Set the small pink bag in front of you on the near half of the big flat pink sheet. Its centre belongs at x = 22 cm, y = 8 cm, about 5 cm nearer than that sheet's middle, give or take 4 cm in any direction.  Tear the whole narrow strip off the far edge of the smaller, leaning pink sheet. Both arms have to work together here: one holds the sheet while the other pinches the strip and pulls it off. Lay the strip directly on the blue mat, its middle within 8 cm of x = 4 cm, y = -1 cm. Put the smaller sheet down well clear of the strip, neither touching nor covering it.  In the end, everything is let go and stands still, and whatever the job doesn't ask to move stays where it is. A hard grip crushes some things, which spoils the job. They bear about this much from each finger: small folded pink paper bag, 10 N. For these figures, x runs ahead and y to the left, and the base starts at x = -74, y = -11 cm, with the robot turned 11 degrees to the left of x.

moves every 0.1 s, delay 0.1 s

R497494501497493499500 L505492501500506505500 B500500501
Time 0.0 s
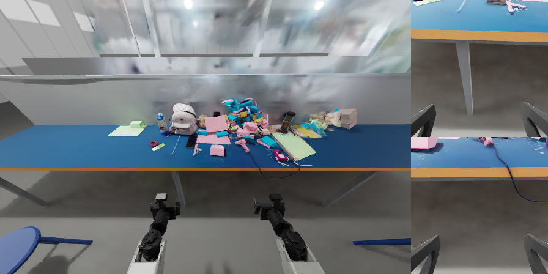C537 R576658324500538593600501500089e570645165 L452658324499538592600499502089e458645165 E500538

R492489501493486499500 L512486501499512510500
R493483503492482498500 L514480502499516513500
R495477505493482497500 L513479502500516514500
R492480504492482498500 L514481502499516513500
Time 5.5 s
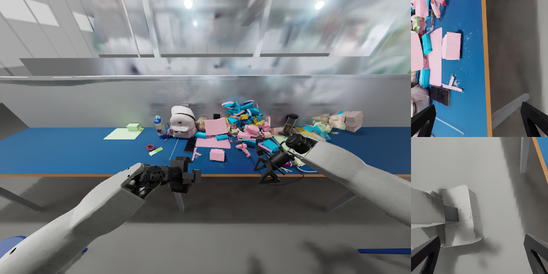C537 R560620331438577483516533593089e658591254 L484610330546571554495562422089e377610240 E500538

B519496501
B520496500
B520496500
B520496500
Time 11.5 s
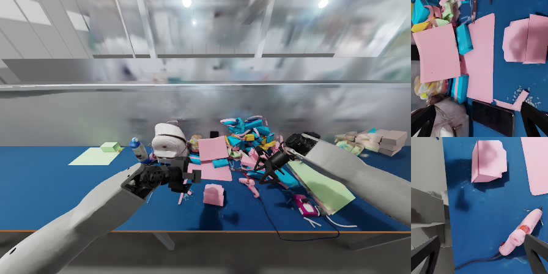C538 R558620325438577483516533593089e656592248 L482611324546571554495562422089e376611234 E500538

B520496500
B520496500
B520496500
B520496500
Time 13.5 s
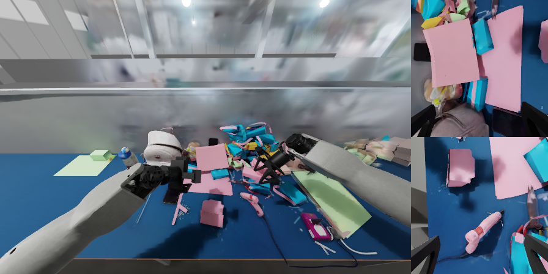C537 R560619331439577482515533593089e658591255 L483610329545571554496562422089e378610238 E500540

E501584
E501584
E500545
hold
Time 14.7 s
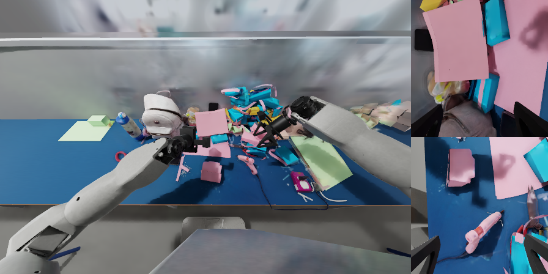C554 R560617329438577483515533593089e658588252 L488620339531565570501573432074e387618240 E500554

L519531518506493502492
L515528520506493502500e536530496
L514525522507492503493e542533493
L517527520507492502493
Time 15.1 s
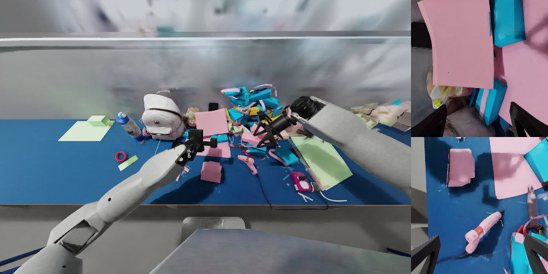C554 R560617329438577483515533593089e658588252 L493631348520558579504580440065e400628240 E500554

L519528516505493502495
L512519509502496501500e534522488
L507512510504496501492e535523484
L505513510504495501492
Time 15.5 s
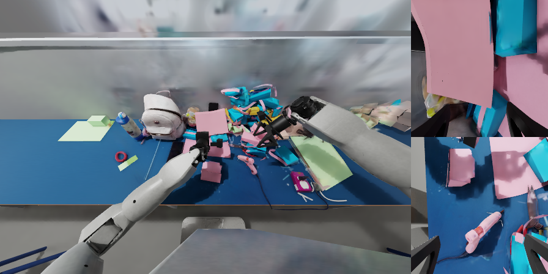C554 R560617329438577483515533593089e658588252 L497639354511552585506585447057e413638238 E500554

L514519503501498500495
L508514505501498500500e532516485
L503507507502497501500e535517482
L505509504501497500500
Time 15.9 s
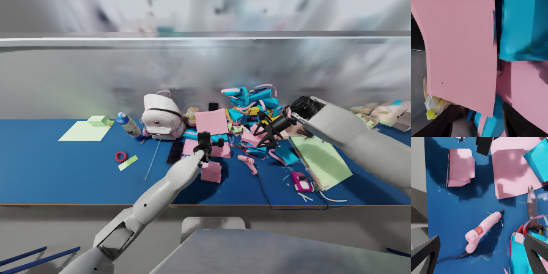C554 R560617329438577483515533593089e658588252 L498642358506547588507588452051e423643234 E500554

L513513499499500499500
L506509502501499500500e527510486
L502507504e530511483
L503508502501498500500
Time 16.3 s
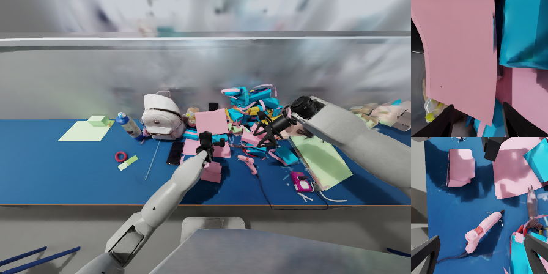C554 R560617329438577483515533593089e658588252 L500644360503546589507589454051e432647230 E500554

L512508497
L504503499e509503496
Le506502497
L498500501
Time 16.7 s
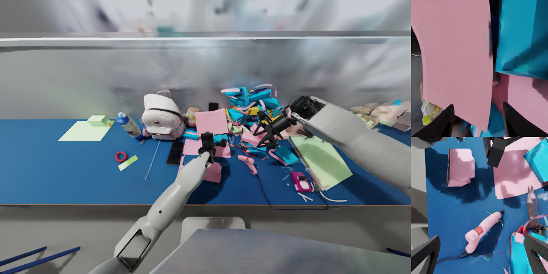C554 R560617329438577483515533593089e658588252 L503646360504545589508589454051e438649227 E500554

hold
hold
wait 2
L502506507500502500500
L504512515500504500500
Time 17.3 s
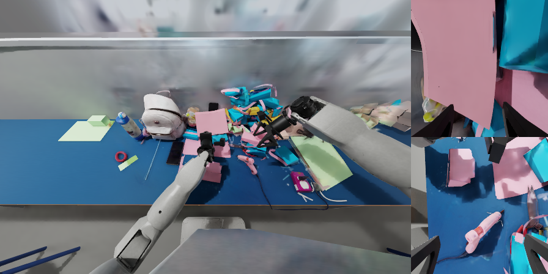C554 R560617329438577483515533593089e658588252 L501646360503545589507589455051e439649227 E500554

L504515521e516502507
L503510524e521502509
Re504491501 L503506522
Re504489501 L504505519
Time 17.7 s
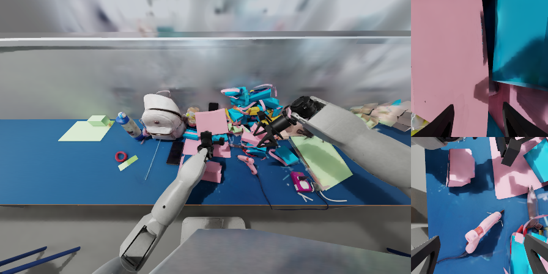C554 R559618328438577482515534593089e658588252 L502653367506546589506588454051e443650228 E500554

R502498502 L502501513
R502495504 L501499508
L501490499503500500500
R499504498 L503482494506500500500
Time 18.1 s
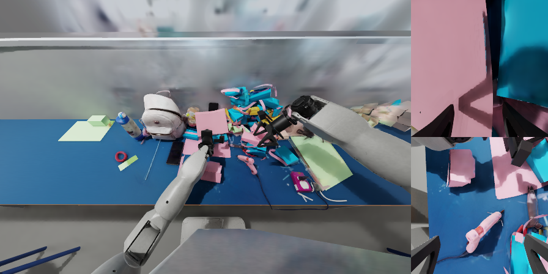C554 R560617329438577483515533593089e659586253 L503654371506546589505589454051e445650231 E500554

R500502499e504490501 L502480488510500501494e502503482
Re504488501 L502479484514500502494e502504475
R502496502 L503485483516500502483
R501497502 L503484486517500502487
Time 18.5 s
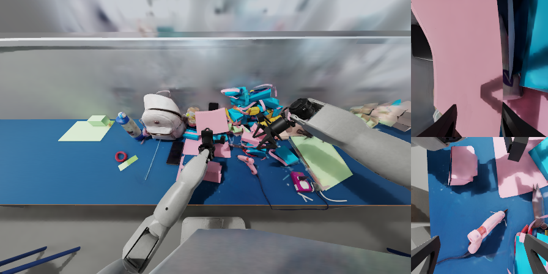C554 R560618328439577482515534593089e659584253 L503645368504530595504595470042e445651226 E500554

R499503498 L501480491518500502482
R499503498 L500478494519500503490
R500502499e503490501 L500474498518500503485
Re504489502 L500472500516500503491
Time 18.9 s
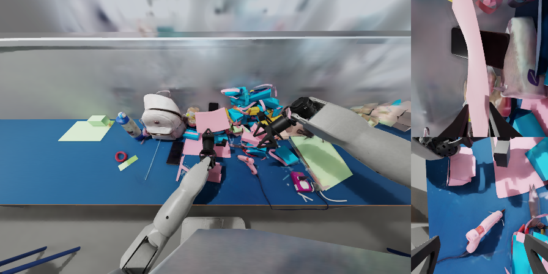C554 R560618328439577482515534593089e660583253 L504637364504504600501600496018e445651219 E500554

R502496502 L500481500510500501484
R500496502 L500491500505500501489e505501497
R499502499 L500493498
R499504498 L501490496
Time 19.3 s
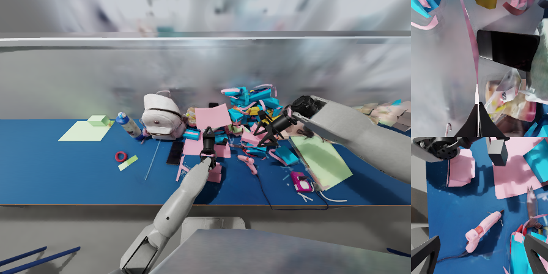C554 R560617329438577483515533593089e660581253 L505630364504492600499600508001e445651218 E500554

R500502499e503491501 L502483486
Re503489502 L503474476
R501497502 L502474475
R501497503 L494480475498505496500
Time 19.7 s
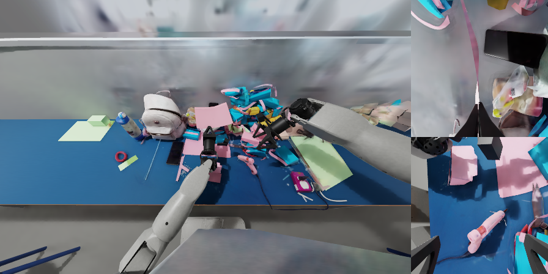C554 R560618328439577482515534593089e661579254 L506623358504492600499600509001e444651215 E500554

R499502499 L484481476495509492500e478496477
R499503498 L484491484495507495500e483497482
R500502499 L481493489495507494500
Re503490501 L481496492493511491500
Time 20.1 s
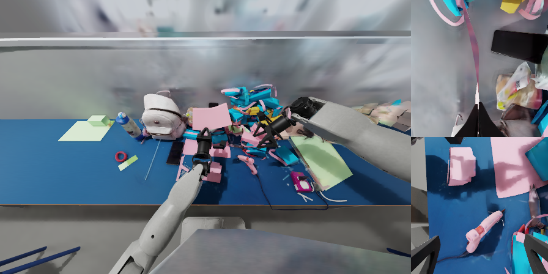C554 R560618328439577482515534593089e661578254 L501617351513496599507600503001e437650208 E500554

Re503489502 L474496491491513489500
R501497502 L469494490492513490500
R500496502 L472496489491514490500
R499502499 L474497489491514490500
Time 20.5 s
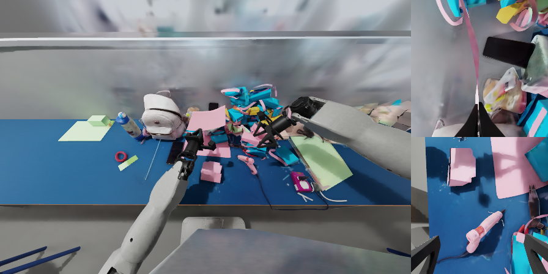C554 R560617329438577483515533593089e662576254 L492616348531505595522597487001e428647204 E500554

R500504498 L474497490491513490500
R500502499 L474496490492513490500
R491504496e500495504 L474495490492513490500
R483509493499500500500e498498506 L474497490491513490500
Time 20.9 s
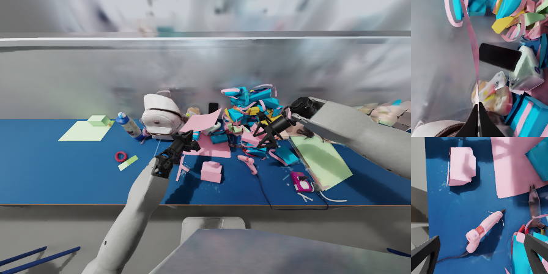C554 R559618329439577483516534593089e661576254 L482615344550510586533589470001e417643201 E500554

R479511490 L473496491491513489500
R477508492499500500500 L473496491492514489500
R474512488 L472499492491513490500e472484500
R474514487497499501500 L472499492491513490500
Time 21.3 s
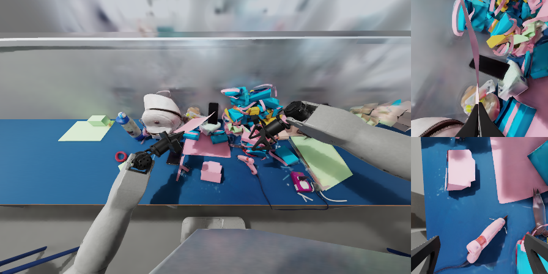C554 R553622327439578483517533593089e660576256 L472611340568510573540579453001e408638199 E500554

R475515487497499501500 L472497491491513490500
R476515488e493505510 L471496492491513490500
R475514487498499501500e493503510 L472497492491513490500
R476512488498499501500 L471496493492513490500
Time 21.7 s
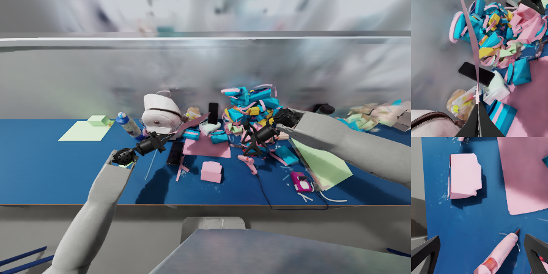C554 R545628322439577481517537591089e658580259 L462610335582507557539565435001e399633200 E500554

R476507492 L470496494492512490500
R475511489498499500500 L470495494491512490500
R475514486497499500500e490505512 L471494494492512490500
R474515487497499501500e490503513 L470493495492513490500
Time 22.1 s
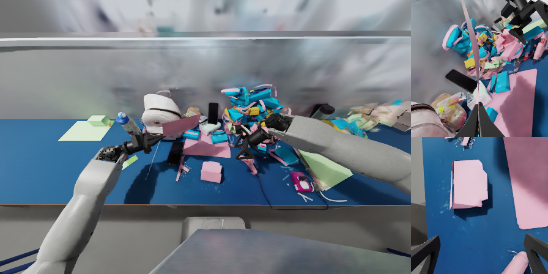C554 R536632319438576480517537591089e655583262 L451610331592500540534549420001e392628203 E500554

R478511488 L472494496492512490500
R480504496 L476494498494509492500
R484505494499500500500 L482494498495507493500
R489504494e497493510 L490497499497504496500
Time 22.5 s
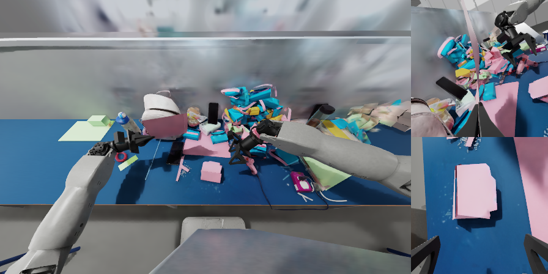C554 R529636316438576479517539591089e652585266 L440607329596491525527537411001e388624207 E500554

R491505493e498489510 L492498499498503497500
R492503497 L491497498498504497500
R492497502 L491497498497504497500
R492500498 L492497500497503497500
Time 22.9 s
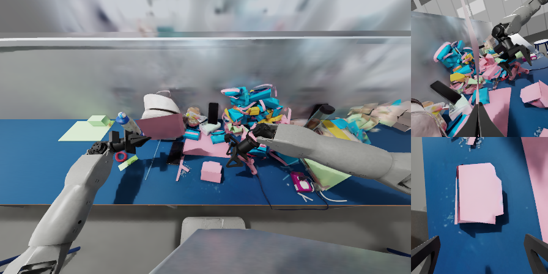C554 R526639314439576478518541590089e651583269 L437607328597487520523532408001e387623209 E500554

R492503495499499501500e498491509 L492496499498504497500
R492504495e498488511 L492497499498504497500
R493503497 L492497499498503497500
R494496504 L495497500e492492502
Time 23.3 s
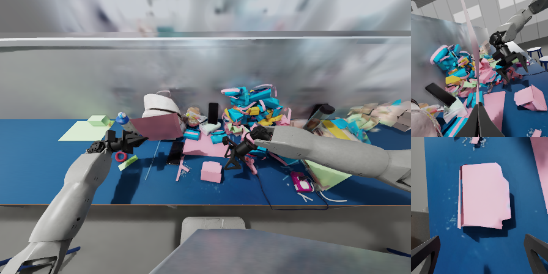C554 R524641312438575476517542589089e650582270 L434606327597484515520528406001e386623210 E500554

R496498501 L499499501e492492501
R498500499 L499499501
R498500498 L499498501
R498500498 L499498501
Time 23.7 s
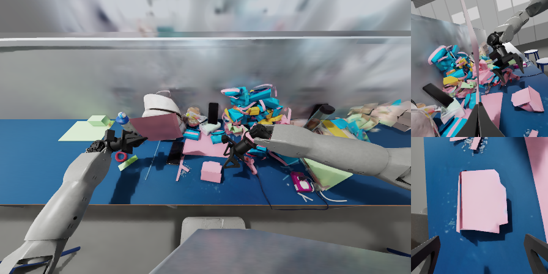C554 R523639313438575477516541590089e649581272 L434606327598484514518527405001e384621211 E500554

R498501498 L499498500
hold
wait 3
R489510498
R477519497499499500500
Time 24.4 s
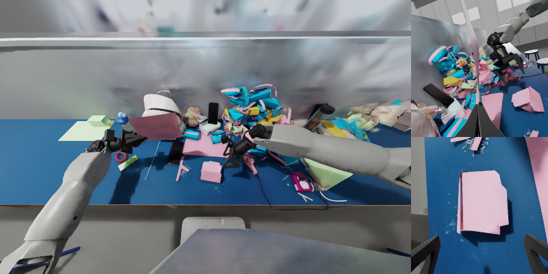C554 R522640313438575478517540590089e648581272 L434606327598483514518527405001e384621211 E500554

R479515495
R480517492e486505513
R480519493500499500500e486506513
R481520494
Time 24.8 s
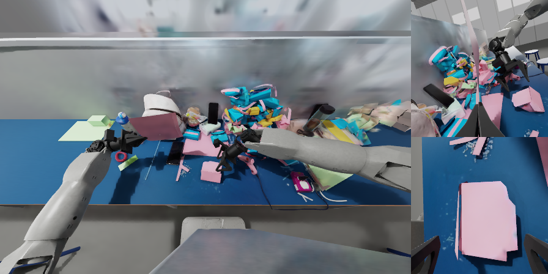C554 R514647310438574475515542589089e643585277 L434606327598483514518527405001e384621211 E500554

R480516497
R484515494
R488515493
R495510497
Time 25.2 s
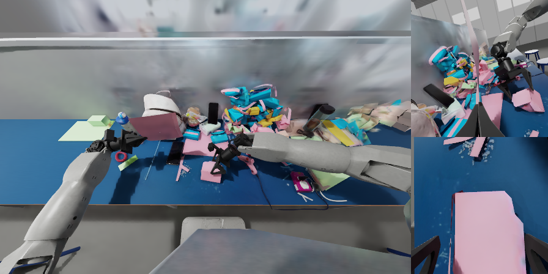C554 R507652309438575476515541590089e639589279 L434606327598483514518527405001e384621211 E500554

R498505499
R500501500500500500495
R500500500500500500495
R500500500500500500495
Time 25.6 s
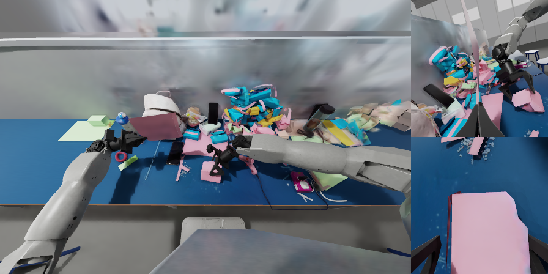C554 R507654309438575476515542590086e638590280 L434606327598483514518527405001e384621211 E500554

R500501500500500500495
R500501500500500500495
R500500500500500500495
hold
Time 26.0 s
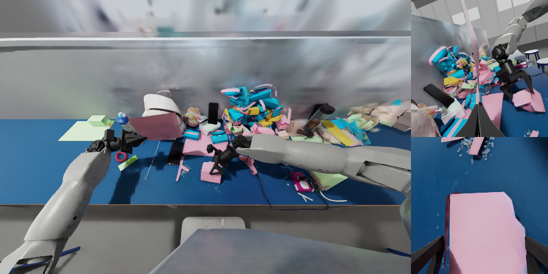C554 R507654309438575476515542590079e638590280 L434606327598483514518527405001e384621211 E500554

hold
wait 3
R500499500500500500495
R500497500500500500495
R501490500500500500495
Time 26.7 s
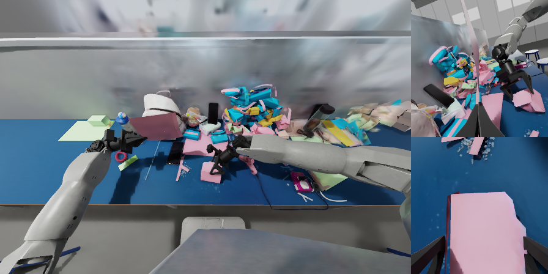C554 R507654309438575476515542590077e638590280 L434606327598483514518527405001e384621211 E500554

R501483500500500500509
R500477501
R500476502
R502485504e504487504
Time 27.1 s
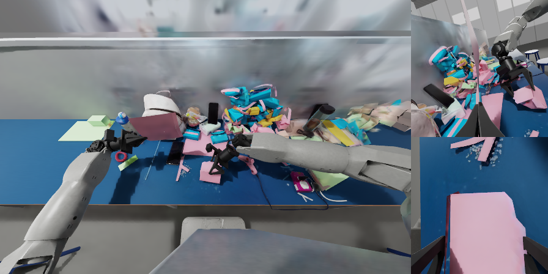C554 R505649307438574475514542590076e638589280 L434606327598483514518527405001e384621211 E500554

R502493502e503490503
R502497502
R501497502
R501498501
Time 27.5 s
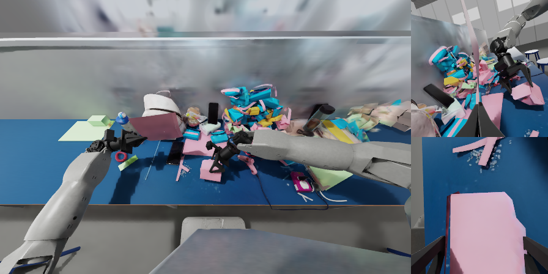C554 R506646308439575475514542590076e638586282 L434606327598483514518527405001e384621211 E500554

hold
R496499514500497501500
R491499528500493501500
R491500534502494499500
R485497534502494500500
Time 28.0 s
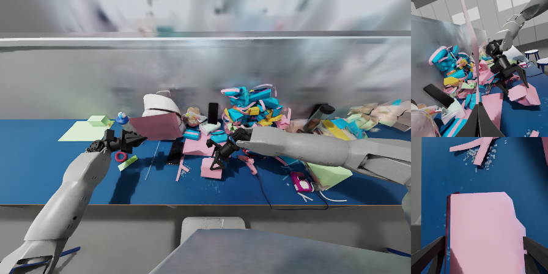C554 R506648314440575472511542590076e635584285 L434606327598483514518527405001e384621211 E500554

R484495531500492501500
R488500530501494500500
R488499532502494499500
R486497531500492500500
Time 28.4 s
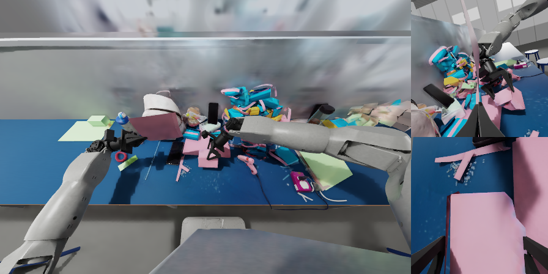C554 R501646326442574467502542591076e626581294 L434606327598483514518527405001e384621211 E500554

R489500531501494499500e473502516
R486497533502494500500e470506515
R484498530500492501500
R490507525499494499500
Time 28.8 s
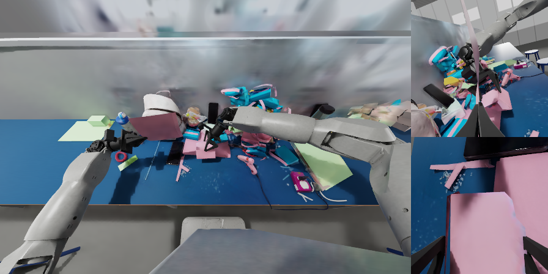C554 R498644338445574462493541591076e616580300 L434606327598483514518527405001e384621211 E500554

R490512519500496499500
R490516512500496501500e479518502
R495518509e485523497
R497520500
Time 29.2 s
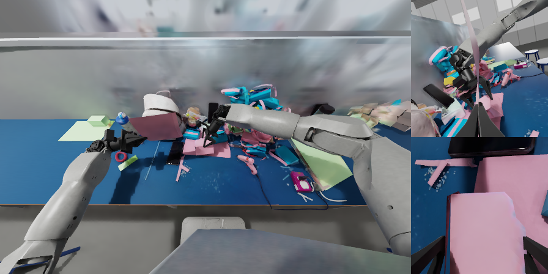C554 R495649347448575460488540591076e607582304 L434606327598483514518527405001e384621211 E500554

R499516492
R499506497
R499501499500500500514
R499500500500500500513
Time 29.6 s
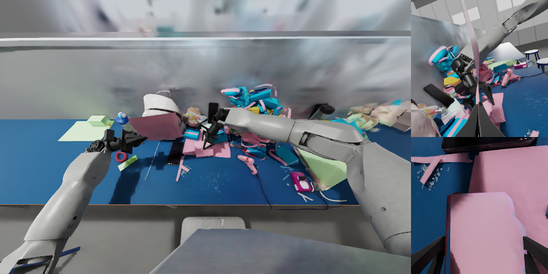C554 R495654345447574459488542590079e606587302 L434606327598483514518527405001e384621211 E500554

R499500499500500499508
hold
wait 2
R508488507
R517476514
